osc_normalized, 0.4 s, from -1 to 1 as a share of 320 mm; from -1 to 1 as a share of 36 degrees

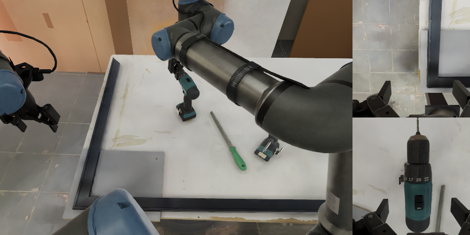R 630 -16 227, 0 0 -100, 41 -91 0, 87. L 339 426 280, 0 -1 -100, 0 -100 1, 87. Camera -49 21 867, 60 1 -80, 1 -100 0

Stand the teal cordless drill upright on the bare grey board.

[0.000, 0.001, -0.073, 0.000, 0.000, 0.000, -0.99, 0.000, 0.000, 0.000, 0.000, 0.000, 0.000, -0.99]
